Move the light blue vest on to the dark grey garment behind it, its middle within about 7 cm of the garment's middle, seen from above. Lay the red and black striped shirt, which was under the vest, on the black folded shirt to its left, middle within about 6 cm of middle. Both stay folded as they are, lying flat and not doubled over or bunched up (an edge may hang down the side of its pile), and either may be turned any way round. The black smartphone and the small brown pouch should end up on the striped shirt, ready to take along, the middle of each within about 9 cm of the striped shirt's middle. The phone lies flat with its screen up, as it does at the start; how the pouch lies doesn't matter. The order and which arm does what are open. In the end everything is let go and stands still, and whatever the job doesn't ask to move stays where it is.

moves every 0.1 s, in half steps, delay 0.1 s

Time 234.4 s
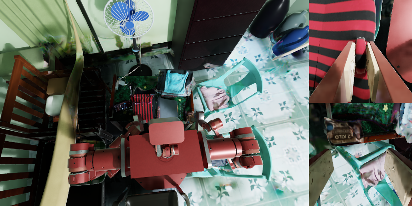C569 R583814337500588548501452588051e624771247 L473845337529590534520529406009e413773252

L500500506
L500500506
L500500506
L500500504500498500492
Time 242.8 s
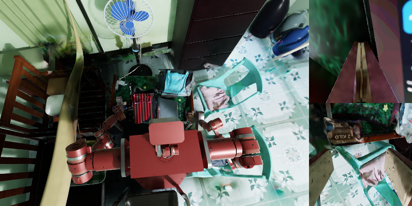C569 R583814337500588548501452588051e624771247 L416863392493583556509556418000e408761294

hold
hold
hold
hold
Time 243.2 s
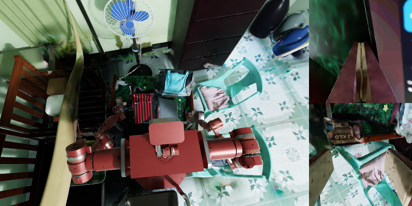C569 R583814337500588548501452588051e624771247 L416863391493583556509556418000e407761293

hold
L500490498500500500514
L500480498500500500509
L498478498500498500507
L498478498500498500505
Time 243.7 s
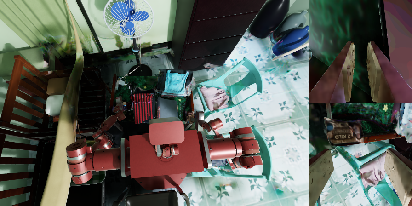C569 R583814337500588548501452588051e624771247 L416860391493583556509556418012e404762292

L498480496500500500516
L497482494500500500514
L497482492500500500518
L497482494500500500515
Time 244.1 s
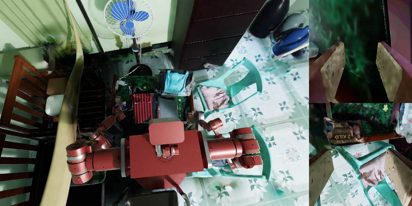C569 R583814337500588548501452588051e624771247 L416856390492583556509556418040e399762289

L497484494500500500518
L497484494500500500514
L497482494500500500518
L497482494500500500515
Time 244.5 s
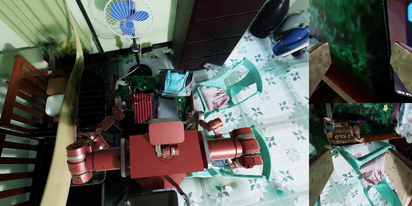C569 R583814337500588548501452588051e624771247 L415852389493583556510556418063e396763287

L498490496
hold
hold
hold
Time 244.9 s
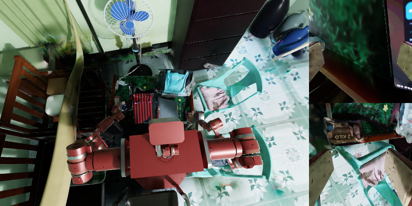C569 R583814337500588548501452588051e624771247 L415851388493583556510556418072e394763287

L496502498498502502500e500500502
L490506495493504507500e501496508
L481510490487508513500e503492516
L475510484480514518500e502488522
L474510478474518522500e504486528
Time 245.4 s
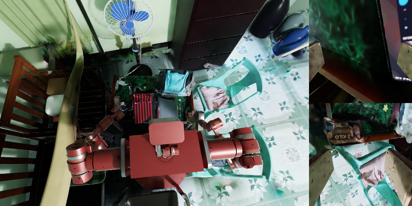C569 R583814337500588548501452588051e624771247 L411852385488587548499549413072e394761290

L474508472468520521500e505482533
L477506468466522519500e505482533
L479502464467522515500e504482530
L485498465469522512500e504482526
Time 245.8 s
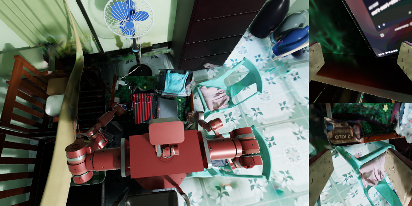C569 R583814337500588548501452588051e624771247 L406854378481594528477524406072e395758296

L488496469473520510500e504484524
L494496475479516506500e505488518
L497496486488510503500e501492510
L498498496e502496504
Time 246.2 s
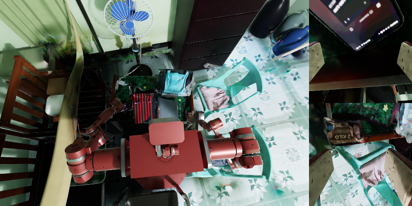C569 R583814337500588548501452588051e624771247 L405854373479597516465508407072e396755299

hold
hold
hold
hold
L497506492504488496492
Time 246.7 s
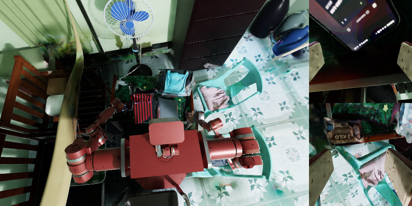C569 R583814337500588548501452588051e624771247 L404854373479597515465507407072e396755299

L495512484508478495492
L492516479508476495488
L494516479508476495490
L494516479508478495487
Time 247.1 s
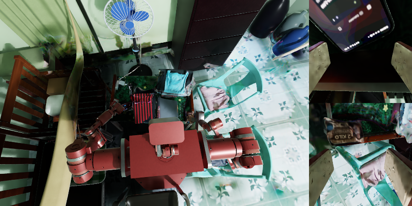C569 R583814337500588548501452588051e624771247 L403856369480596517480513403059e394757296

L494514479508478495489
L495510488504486496500
L496512496
L496514500
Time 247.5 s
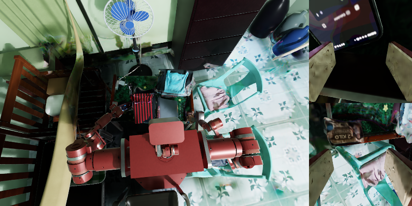C569 R583814337500588548501452588051e624771247 L402859366481596519493518402049e392760291

L496514502
L498514502
L500510500
L504504502
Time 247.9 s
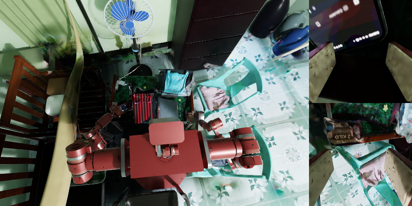C569 R583814337500588548501452588051e624771247 L401861367481596520493519402049e393760292

L507500507
L505500506
L505500506
L505500506
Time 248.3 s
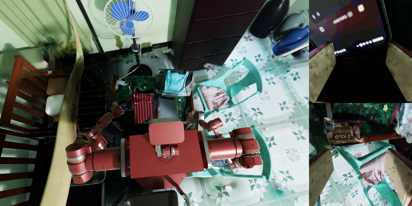C569 R583814337500588548501452588051e624771247 L403862368481596520493519402049e395759293

L507500507
L506500504
L500500500
L494500500
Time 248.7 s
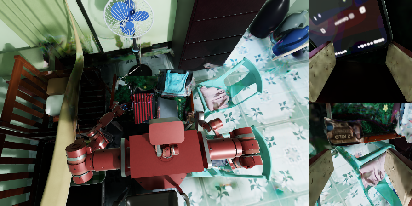C569 R583814337500588548501452588051e624771247 L404862369481596520493518402049e396759294

L494500500498498502500
L494500500
L496500500
hold
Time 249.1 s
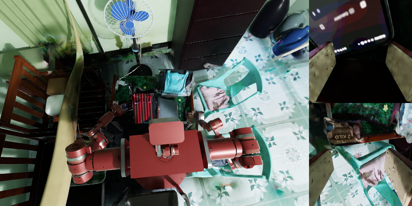C569 R583814337500588548501452588051e624771247 L403862369480596519494518402049e397759294

L498500502
L498500504498500500500
L500500504
L502500506498498500500
L500500506
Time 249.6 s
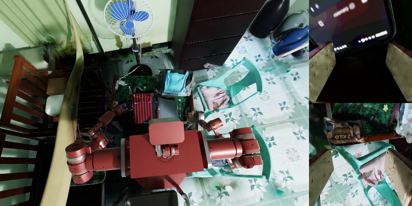C569 R583814337500588548501452588051e624771247 L402862369480596517494516401049e397758296

L500500506
L500500504498500500500
L500500504
L500500506
